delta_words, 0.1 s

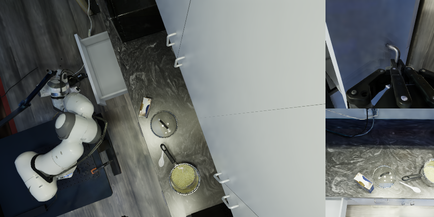R -517 1532 320, 59 70 41, -66 70 -25, 9. Camera 1404, 0 100 6, 100 0 0

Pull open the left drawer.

R up 2 near 3 cw 1 close 6
